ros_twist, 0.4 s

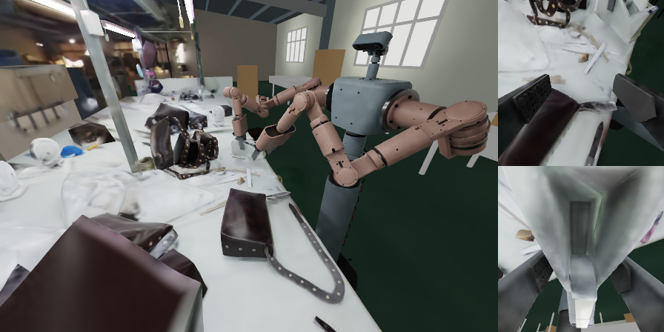R 474 -388 156, -12 7 -99, -54 -84 0, 55. L 484 -25 262, 21 -56 -80, -94 -35 0, 82. Camera 769 747 652, -24 -84 -48, -96 28 -1

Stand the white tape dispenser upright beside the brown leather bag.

right_twist: {linear: {x: 0.089, y: 0.304, z: 0.025}, angular: {x: 0.06, y: -0.01, z: -0.73}}
right_gripper: {position: 0.014}
left_twist: {linear: {x: 0.000, y: 0.000, z: 0.000}, angular: {x: 0.00, y: 0.00, z: 0.00}}
left_gripper: {position: 0.082}
